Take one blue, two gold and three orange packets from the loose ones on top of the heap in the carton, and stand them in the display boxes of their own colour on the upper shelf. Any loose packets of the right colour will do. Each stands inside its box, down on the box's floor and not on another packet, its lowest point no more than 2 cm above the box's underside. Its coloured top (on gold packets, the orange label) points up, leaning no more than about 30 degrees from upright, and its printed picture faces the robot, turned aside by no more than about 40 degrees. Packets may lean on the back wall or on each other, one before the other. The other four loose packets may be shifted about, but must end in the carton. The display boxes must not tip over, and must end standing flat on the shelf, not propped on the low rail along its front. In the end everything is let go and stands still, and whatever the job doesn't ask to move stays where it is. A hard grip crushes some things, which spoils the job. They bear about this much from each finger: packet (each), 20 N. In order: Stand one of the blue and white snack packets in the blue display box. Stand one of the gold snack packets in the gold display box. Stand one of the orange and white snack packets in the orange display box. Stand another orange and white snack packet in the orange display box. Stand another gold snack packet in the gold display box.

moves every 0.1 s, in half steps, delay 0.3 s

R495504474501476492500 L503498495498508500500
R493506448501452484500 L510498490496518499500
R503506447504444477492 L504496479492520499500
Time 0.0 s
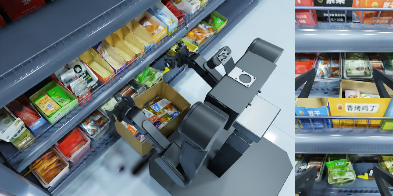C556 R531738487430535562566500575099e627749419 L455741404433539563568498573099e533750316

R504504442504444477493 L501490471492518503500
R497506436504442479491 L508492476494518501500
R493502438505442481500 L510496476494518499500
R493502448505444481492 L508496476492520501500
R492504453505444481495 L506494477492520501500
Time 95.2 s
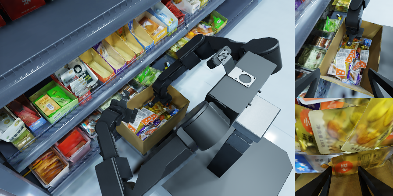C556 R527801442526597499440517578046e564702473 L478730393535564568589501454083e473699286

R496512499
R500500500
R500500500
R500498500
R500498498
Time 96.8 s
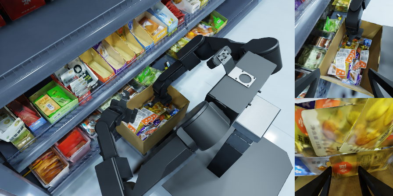C556 R527802442525597499441516579046e564702473 L478730393535564568589501454083e473699286

R493498505
R495498505
R495498507
R493498505
R493498505
R495498505
R497498507
R497500505
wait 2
R501500504
hold
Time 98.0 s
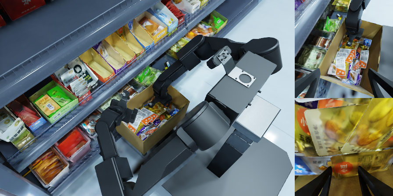C556 R527802442525597498440517578046e564702473 L478730393535564568589501454083e473699286

R497500505
R495500507
R495500509
R497500507
R497498505
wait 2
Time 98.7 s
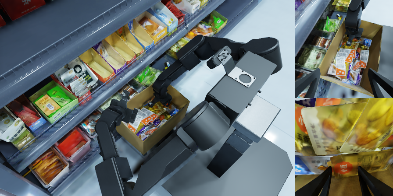C556 R527802443526597498440517578046e564702473 L478730393535564568589501454083e473699286

hold
hold
R498498498
hold
R499498496
hold
R499498496
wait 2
R499500496
R498496498503498504500
R496494501507496507500
R495490505512496512500
R497486505515500514500
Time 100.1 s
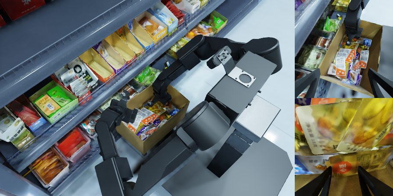C556 R527802444525597499440516579046e564702473 L478730393535564568589501454083e473699286

R501484504515502516500
R503484506517500515500
R508486509517500513500
R509488506517500513500
R509490506519502513495
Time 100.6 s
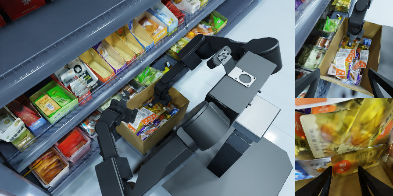C556 R525800443514598511438500579046e565702473 L478730393535564568589501454083e473699286

R511492506517502513495
R514496501515500514495e525520504
R517498505516502511500e527522501
R521502502514506510500
R514498500514502512500
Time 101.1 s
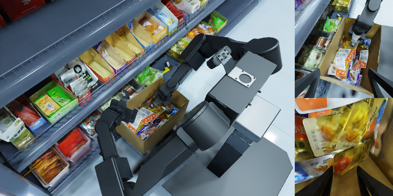C556 R523796443500596528438478576042e566702474 L478730393535564568589501454083e473699286

R513498502517500513500
R514500500517502513500
R514502498516502511500
R513502496516500511500
R511502492507500507500e515522493
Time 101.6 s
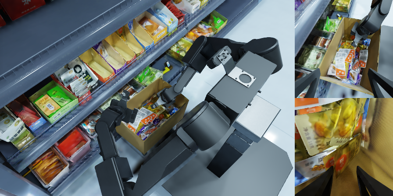C556 R523794445489590543444459571040e568705473 L478730393535564568589501454083e473699286

R508506486e516518497
R509508492
R510510498
R500500500500500500500
hold
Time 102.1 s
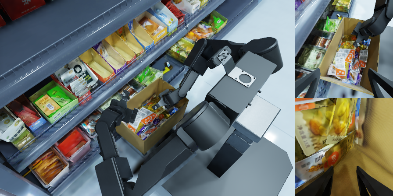C556 R524793445483584551447448567040e569708472 L478730393535564568589501454083e473699286

hold
R504504499
R504504499
hold
R504504499
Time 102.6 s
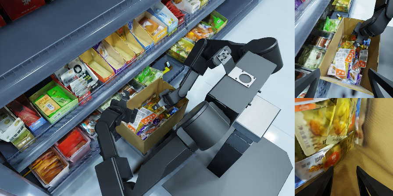C556 R524792445482584551447448567040e569708472 L478730393535564568589501454083e473699286

R504504497
R504504497
R504504499
hold
hold
hold
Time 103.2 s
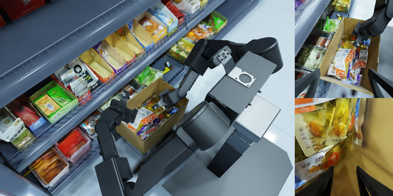C556 R524792445482584551447448567040e570708472 L478730393535564568589501454083e473699286

R505484483486490490500
R508470464474482482500
R507450458468480481500
R493436459469480485500
R494436454473486485500
R501442449475490484500
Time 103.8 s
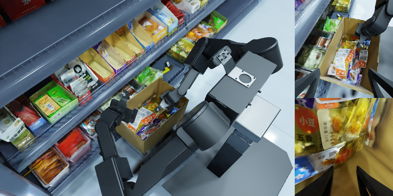C556 R527792440489591540437463568040e570707474 L478730393535564568589501454083e473699286

R498444445479494485500
R498442443481498485500
R498452441484496491500e456464492
R498460441487494494500e451462486
R506472452495492495500
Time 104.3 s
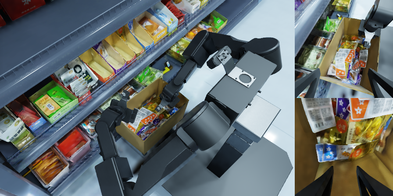C556 R530781429504598518428490569040e568699477 L478730393535564568589501454083e473699286

R514484455495496497500
R519490460498496498500
R518494464498494498500e469484485
R519498460495494497500e464484482
R516494467500492498500
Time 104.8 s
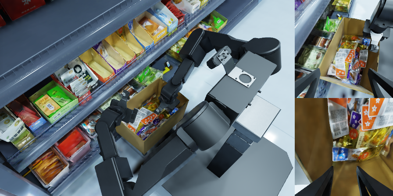C556 R530774419508599511429498570040e562695475 L478730393535564568589501454083e473699286

R509490472
R515492469498494500500
R513492469498492498500
R509490472496492499500e480490489
R508492474496492499500e482490491
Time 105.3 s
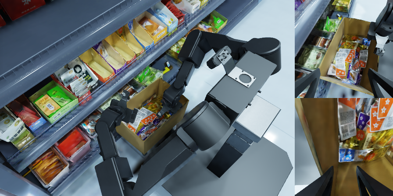C556 R532775414509599511429498571040e558695473 L478730393535564568589501454083e473699286

R511492480496492499500
R509494482498492498500
R509492484498494498500
R509494484498494498500
R506494489
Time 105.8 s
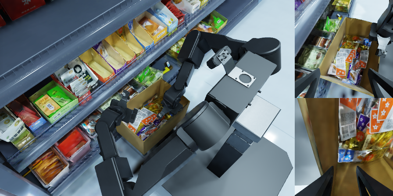C556 R533775412509599511429498570039e557694472 L478730393535564568589501454083e473699286

R503496495
hold
hold
hold
R493504516
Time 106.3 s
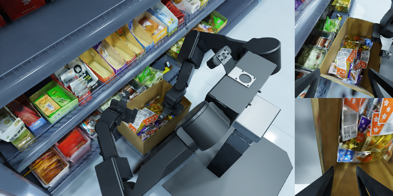C556 R534774410509599511427500568039e556694471 L478730393535564568589501454083e473699286

R483508531
R480524558507506503500
R480540581515512505500
R485556600521518504500
R488560604523518506500
R490546581519516505500
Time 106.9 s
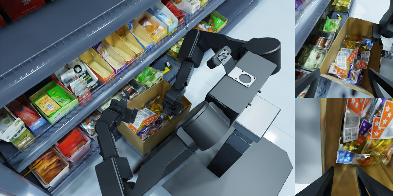C556 R533775411509599508424501565039e556693472 L478730393535564568589501454083e473699286

R497544574517514503500e535528512
R496546570517514503500e541536511
R504550570514518501500
R496532560513514504500
R495526554511512502505
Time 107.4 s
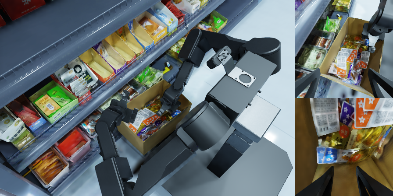C556 R531784424504598520427490568039e559694474 L478730393535564568589501454083e473699286

R497528551511510502505
R500530555513510502500e530524507
R503528552511510502500e534524508
R506528546508514501500
R501520549511512502500
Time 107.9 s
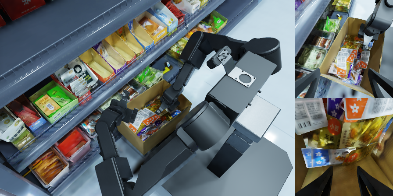C556 R530789431503597525430485569042e562698474 L478730393535564568589501454083e473699286

R496518547511510502500
R500522545508510501500
R502522544508510501500e523516506
R503518538508508501500e523516506
R506514533506510501500
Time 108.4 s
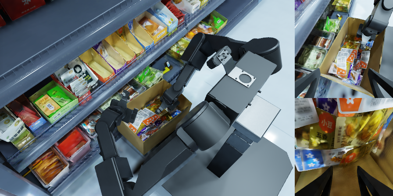C556 R531792434504596528432482571042e565701474 L478730393535564568589501454083e473699286

R504510536506508501500
R502510536506508499500
R502510534506508501500
R501508526504506501500
R504504513
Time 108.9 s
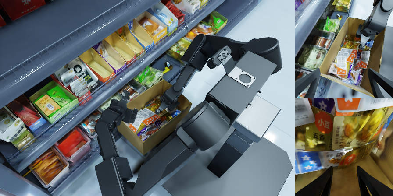C556 R531793435503596528432481571042e567703474 L478730393535564568589501454083e473699286

R501502506
hold
hold
hold
hold
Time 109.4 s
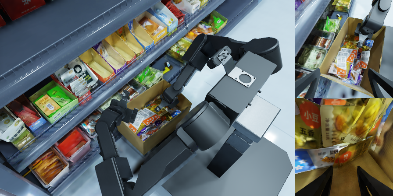C556 R531794439504595530434479572042e568703475 L478730393535564568589501454083e473699286

R500506500
R500512502
R500514502
R500514500
R498514498
R500514498
R500514498e505516493
R497514494e505518491
R499516492
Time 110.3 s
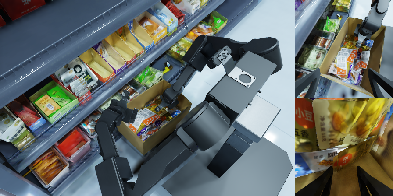C556 R532798441504595531435479573042e569704474 L478730393535564568589501454083e473699286

R496512499
R493510497
R493512495
R493514493
R500500500500500500500
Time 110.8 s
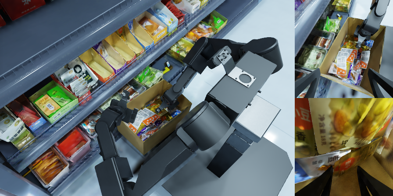C556 R532801441505595531435480573043e570707473 L478730393535564568589501454083e473699286

hold
hold
R499496496
R499494496
R499492496
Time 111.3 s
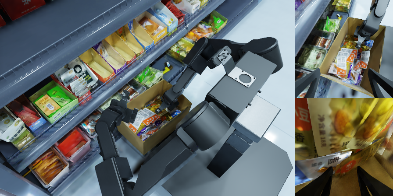C556 R533802441505595531435480573043e570707473 L478730393535564568589501454083e473699286

R501492496
R502490498
R500490500
R500490498
R499492496
R497492492
R497492494
R493492497
R494494499
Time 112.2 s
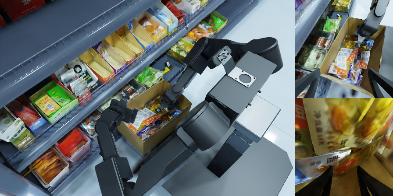C556 R533802442505595531436479574043e570707473 L478730393535564568589501454083e473699286

R491496504
R487496506
R484496511
R482496511
R481496509
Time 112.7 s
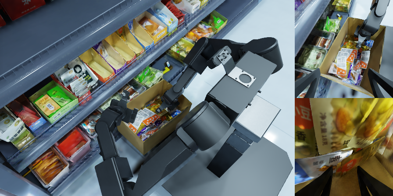C556 R533801441505595530435480573043e570707473 L478730393535564568589501454083e473699286

R484496511
R487496508
R487494508
R487494506
R487496506
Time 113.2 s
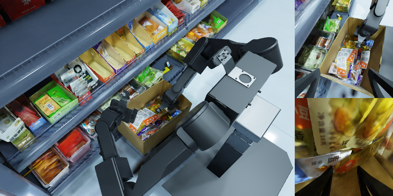C556 R533802441505595530434480573043e570707473 L478730393535564568589501454083e473699286

R489496506
R492498501
R492498501
R494498501
hold
hold
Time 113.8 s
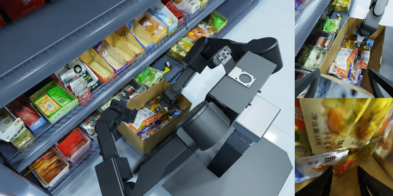C556 R532801442505595531435480573043e570706474 L478730393535564568589501454083e473699286

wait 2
R500504498
R500508500
R498508502
R497508505
R495506509
R494506511
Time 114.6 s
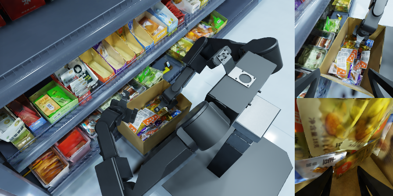C556 R531801442505595530434480573043e569706473 L478730393535564568589501454083e473699286

R494504511
R496502511
R496502511
R496502511
R496502511
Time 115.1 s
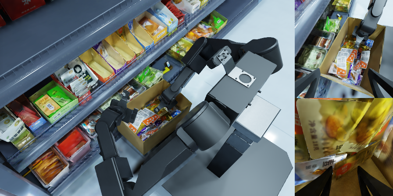C556 R530802442505595530434481572044e569706473 L478730393535564568589501454083e473699286

R496502511
R497502509
R497502509
R499498508
R502496510
R502496510
R501496508
R501496506
R501496506
R501496508
R501496506
R501496506
R501496506
R503496508502500500500
R506496509504502497500
R508496509
R508496509506502497500
R508498511505500495500
R509500506503500495500
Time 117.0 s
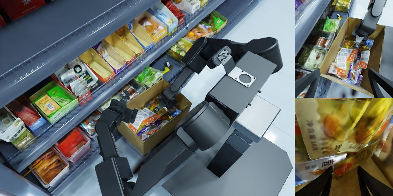C556 R530802443506595530434481573044e569706473 L478730393535564568589501454083e473699286

R508500509
R507502505
R507502505
R507502505
R507502505
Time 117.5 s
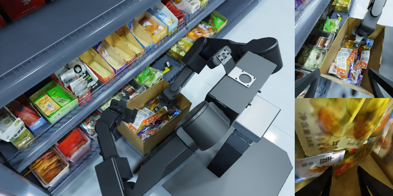C556 R531801444508594533435480573044e568706473 L478730393535564568589501454083e473699286

R507502505
R505500505
R505500503
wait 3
R503488493
R503474485
R498446480
R492424477
R491402473494496503500 L512518512506512521500
R487386470494496503500 L523536526511526541500
